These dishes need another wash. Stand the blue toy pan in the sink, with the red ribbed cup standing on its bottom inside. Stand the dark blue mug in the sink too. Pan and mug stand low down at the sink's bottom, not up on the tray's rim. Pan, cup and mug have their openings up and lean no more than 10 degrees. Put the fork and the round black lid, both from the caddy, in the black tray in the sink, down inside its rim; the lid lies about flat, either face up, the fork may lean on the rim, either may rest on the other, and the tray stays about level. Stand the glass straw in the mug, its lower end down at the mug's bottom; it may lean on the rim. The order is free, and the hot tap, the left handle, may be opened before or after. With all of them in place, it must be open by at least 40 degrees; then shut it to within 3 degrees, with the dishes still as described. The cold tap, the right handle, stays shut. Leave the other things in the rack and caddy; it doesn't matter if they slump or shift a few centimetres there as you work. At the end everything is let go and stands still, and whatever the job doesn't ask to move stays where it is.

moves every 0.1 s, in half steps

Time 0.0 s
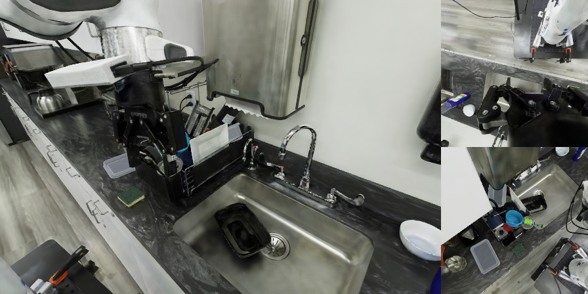C531 R468561326503597474415516550088e376486265

R497512528509492508493
R493524558518484514493
R493524558520484514494
R493530568523482517493
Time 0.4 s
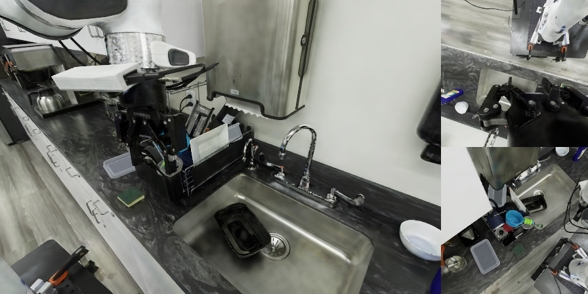C531 R467563331501598479412511547081e378485265

R493532578526478521492
R496526564523482517492
R497528571525480519493
R495528578529478520493
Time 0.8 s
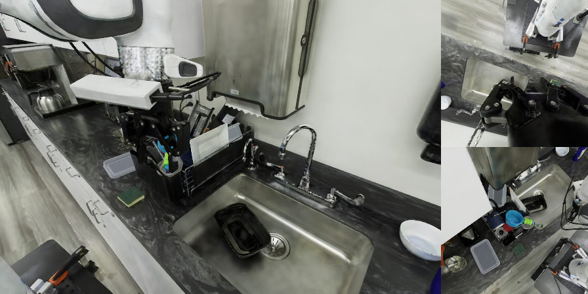C531 R466568341493599491408497538069e383484267

R497522569523482517494
R498524573525480519494
R497526581525480519494
R500522575523482517494
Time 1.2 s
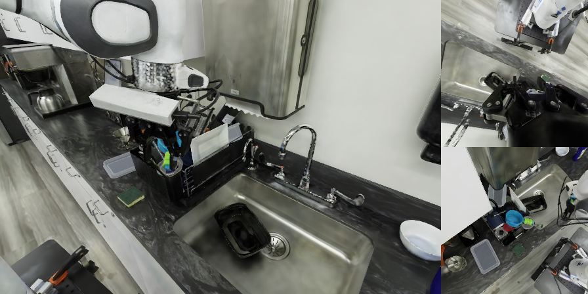C531 R464572351484599502405484528060e388482269

R501524580523482517500
R502524586525480517500
R502522584523480517500
R504524588523480517494
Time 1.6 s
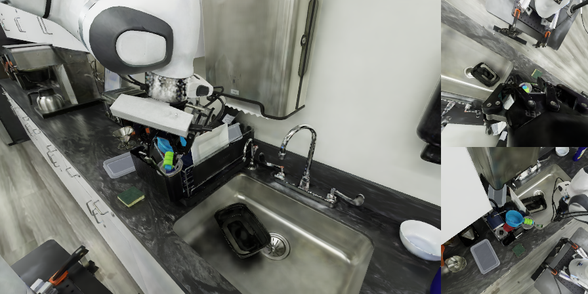C531 R462577362475596511405474517060e395481274

R505528593523480517494
R505528593521482516495
R506530595522482514500
R508532595522482514500
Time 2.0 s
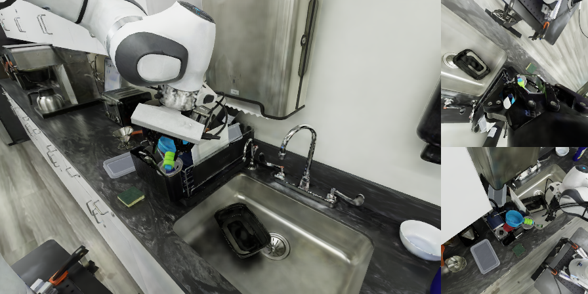C531 R459581375466592519407464505054e401479283

R509530591520482512500
R513522570515488509500
R515518562513490507500
R512512555513490507500
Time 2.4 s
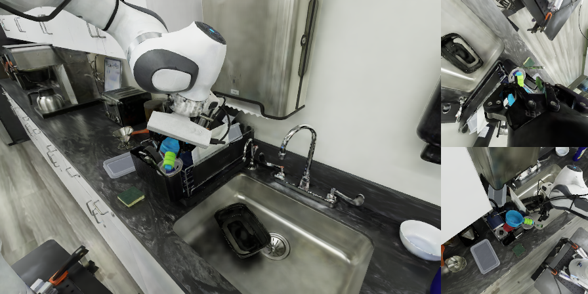C531 R459585383460589522409459498054e405479293

R511510551513492507500
R510508545511492504500
R511506539509492504500
R510504534507494503500
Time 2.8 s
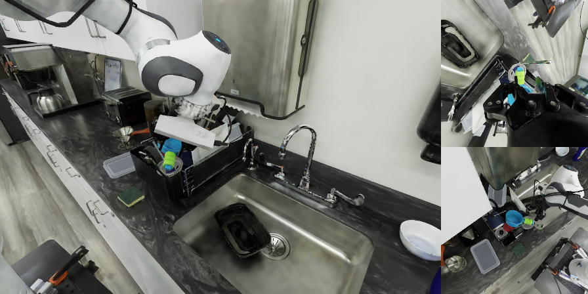C531 R459588390456586525410457492054e407479299

R508502532507494503500
R507500530507494503500
R505500527507494505500
R505498525507496505500
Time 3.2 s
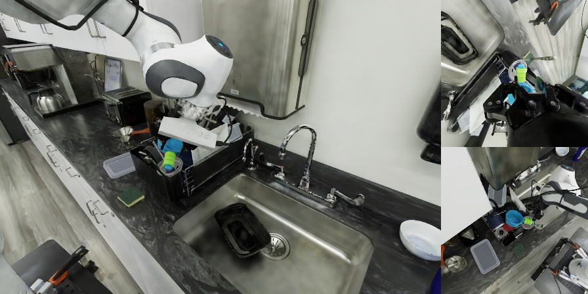C531 R459589393455585526411456489054e408480303

R507496518505496505500
R506494513
R506492509
R504490509
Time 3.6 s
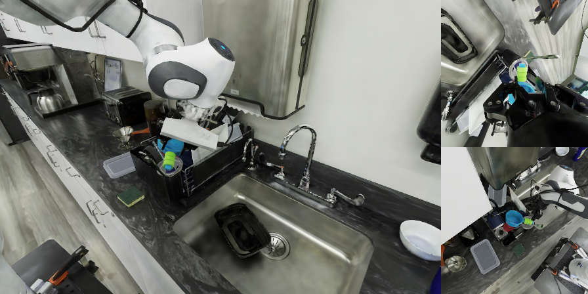C531 R459590394454585527411456489054e409480305

R505490507
R503490507
R503492507
R503496505
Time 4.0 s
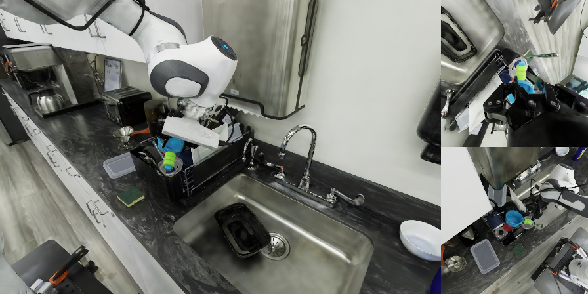C531 R459589395453584527412455487054e409480305

hold
hold
hold
hold
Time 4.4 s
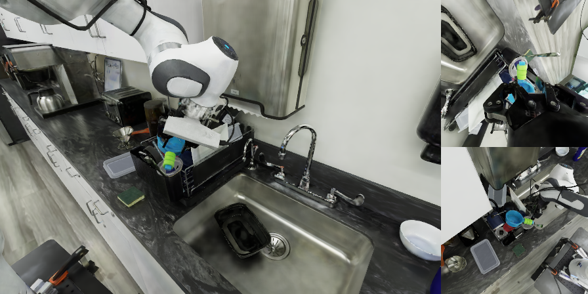C531 R459589395453584527412455487054e409480306

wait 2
R490520508500498498500
R484538517
R482548521
R482556519499498496500
R485554515
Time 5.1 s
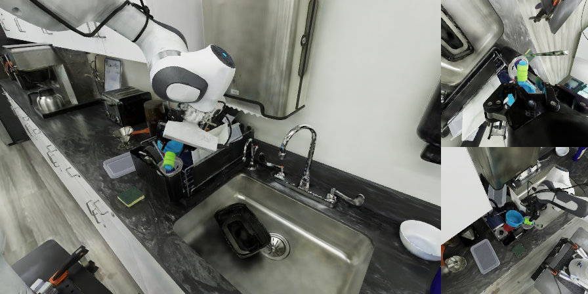C531 R457593398452584526412454485054e410481310

R487546514
R488538510
R493528507
R491524504
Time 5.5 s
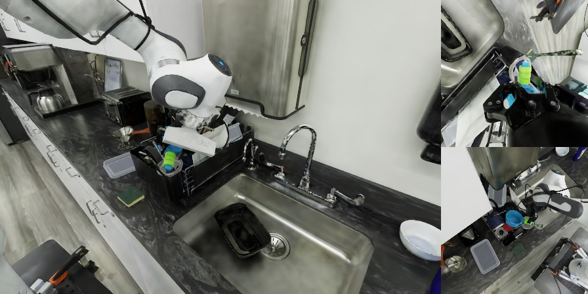C531 R455598399452584525412454485054e410482313

R491522502
R489524504
R491520502
R491520502
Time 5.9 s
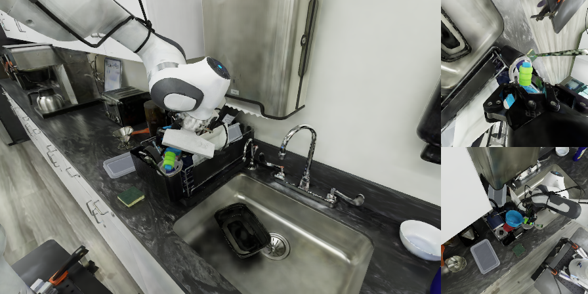C531 R455599400452584525412454485054e410482314

R492518500
R494516501
R494516499
R496514499501500496460
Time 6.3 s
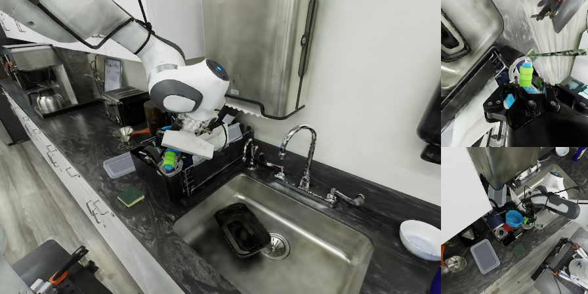C531 R454601400452584525412454485053e410482315

R496512499501500496460
R496510499501500496460
R496510499501502496460
R496508497501502496467
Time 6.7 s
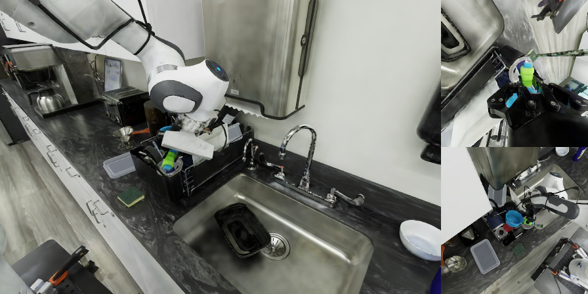C531 R454601400452584525412455485033e410482315

R496508497501502496467
R498508498501502496467
R498508498
R498508498
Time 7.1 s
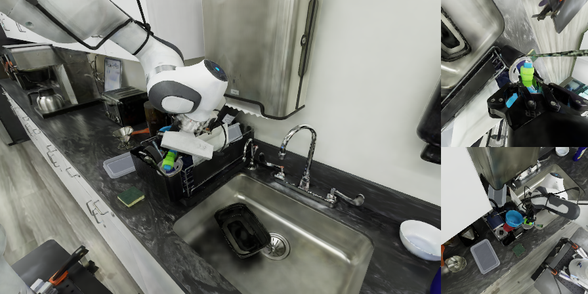C531 R454601400453584526412455485033e410482314

R498508498
R498508498
R498508498
R498508498
R498508498
R498508498
R498508498
R498508498
R498508498
R498508498
R498508498
R498508498
R498508498
R498508498
R498508498
R498478498
R498448498
R498402498
R499360496
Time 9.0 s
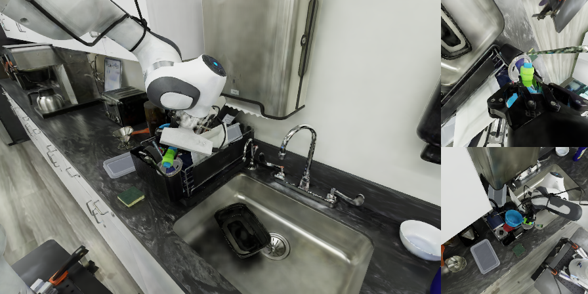C531 R454597401454585526411457484033e409481312

R511340484496512499490
R526338470490522500490
R543376453484534499490
R556416443480542496490
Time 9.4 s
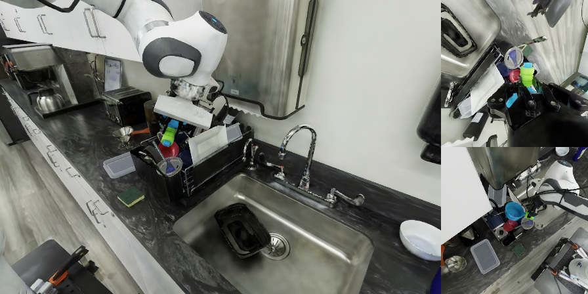C531 R458577400458586529409458495033e407479301

R561450438476548496490
R563470439474550495490
R564478441474552495490
R565480445475552493490
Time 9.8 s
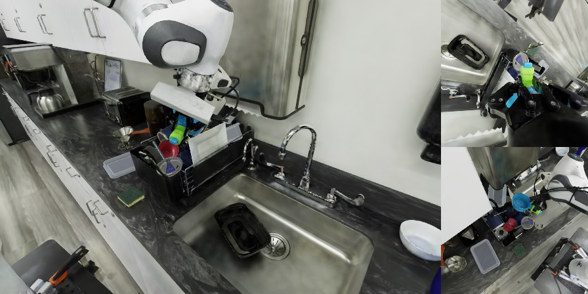C531 R468573393467590528411460521033e406479296

R569482446475554493490
R572482444475554491490
R578490444475554491490
R583496440475554491490
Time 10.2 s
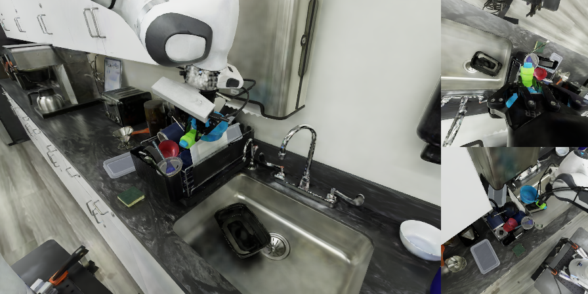C531 R477573386475593526417466544033e405479294

R584510443477550492490
R586522445479548492490
R578528452481540494490
R574546455481534494490
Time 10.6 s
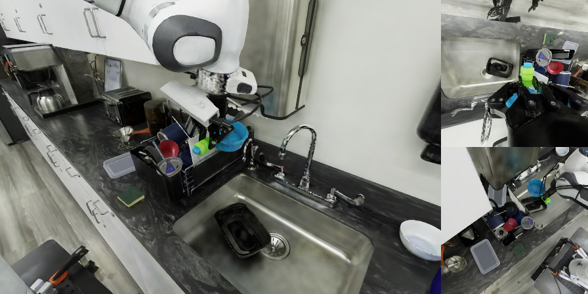C531 R489576379484596523429473565033e406479295

R573558459483528495490
R575566459483526495490
R559550466486520497490
R557554466488518498490
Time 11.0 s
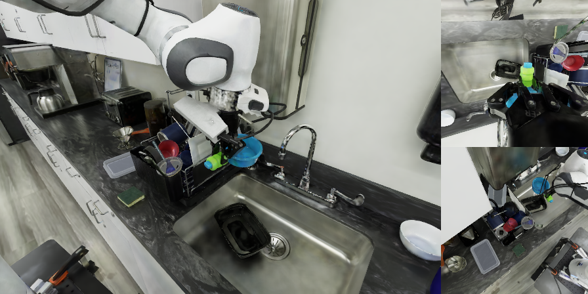C531 R497586374488598519436478573033e410480301

R559554468490518498490
R565562468490518498490
R553548476492516499490
R555552476492514499490
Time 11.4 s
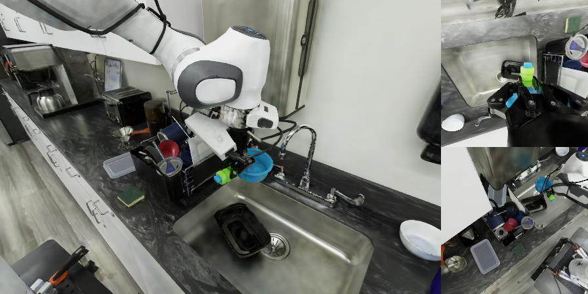C531 R503594370490598516440481578033e413481306

R561554477494514499490
R568560474494516499490
R559548479494512499490
R561552477494512499490
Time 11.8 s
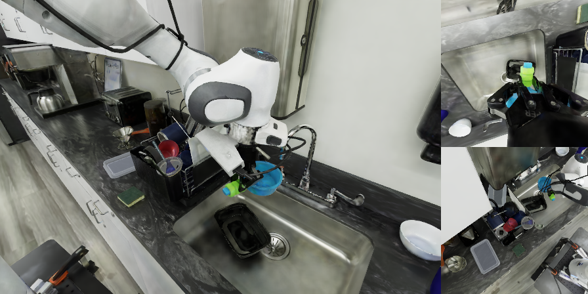C531 R509603367492599514446483583033e418484312

R563556477494512499490
R570562475492512499490
R559550477494510499490
R561554477494510499490
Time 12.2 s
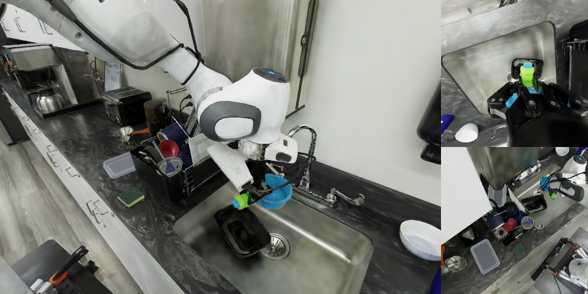C531 R516613363493599512451486586033e424488320

R563556479494510497490
R570564477494512497490
R558550483494508499490
R560554483494510499490
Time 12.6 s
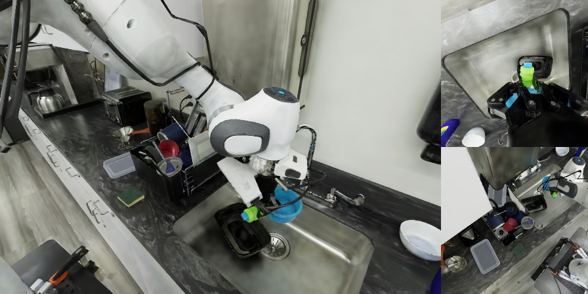C531 R523622359495599510456489589033e429493325

R562558483494510499490
R569566480494512497490
R558552485496510499490
R560558483496510499490
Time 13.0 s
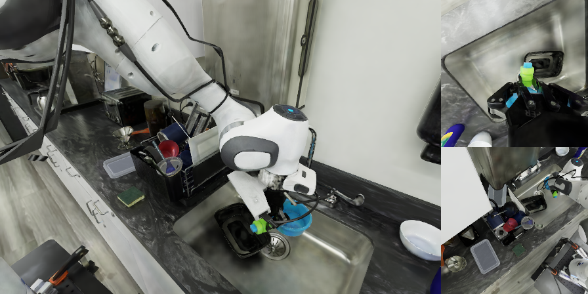C531 R529629356496600507461492592033e435498330

R564560484496510499490
R571566481496512497490
R558552485496508497490
R560558485496510499490
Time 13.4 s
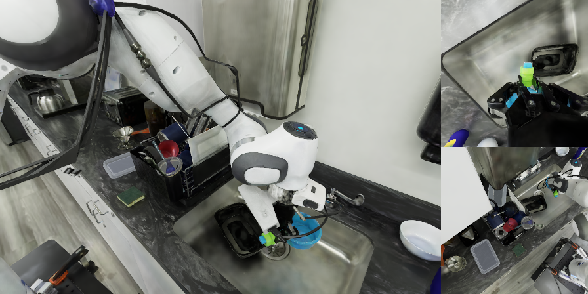C531 R535638353497600505466494594033e441505333

R562560485496512499490
R566564484496512499490
R559554487496512497490
R555550488496512497490
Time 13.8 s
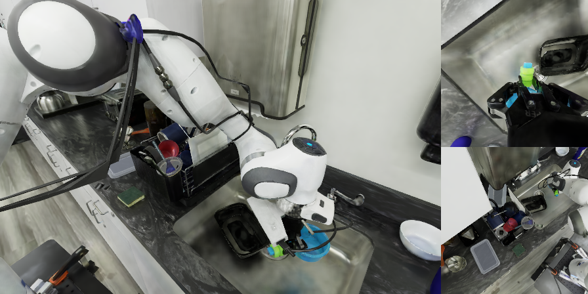C531 R542648349498600503469497595033e448513336

R550544493496512499490
R545536496498512500490
R543530498498510500490
R537526497500510500490
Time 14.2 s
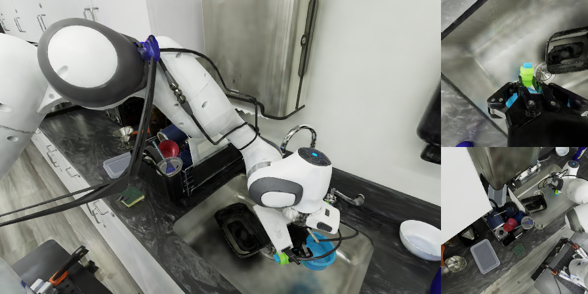C531 R547654347499600501473499596033e451519337

R533520498500508500490
R529516499500508500490
R528514501500508500490
R526514501500508500490
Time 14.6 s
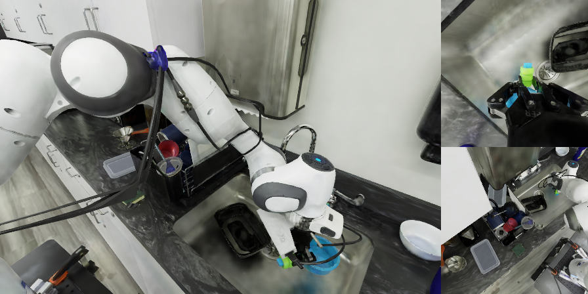C531 R549657346499600500474500597033e453522337

R526514501500508500490
R522510502500508500490
R518506503502506500490
R515502505
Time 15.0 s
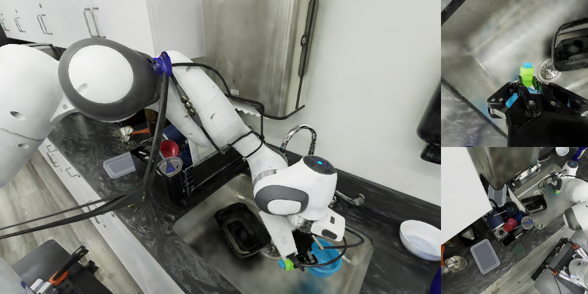C531 R550658346500600500475500597033e454524337

R513500505
R513498505
R511498504
R510498502
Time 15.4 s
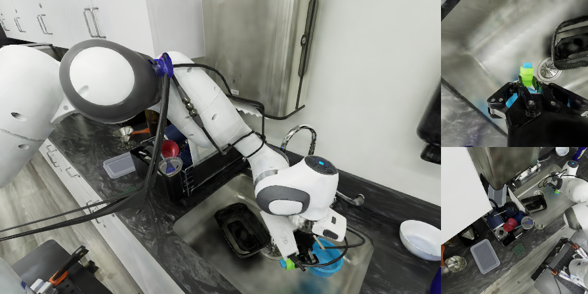C531 R551658346500600501476499597033e455524337

R506500501
hold
hold
R496500501
